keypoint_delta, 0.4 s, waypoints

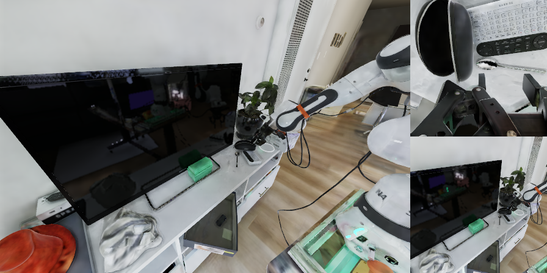R 345 554 790, -42 90 12, -8 9 -99, 49. Camera 684, 1 54 84, 100 -2 0

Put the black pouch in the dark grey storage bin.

R542500537491494506480490498
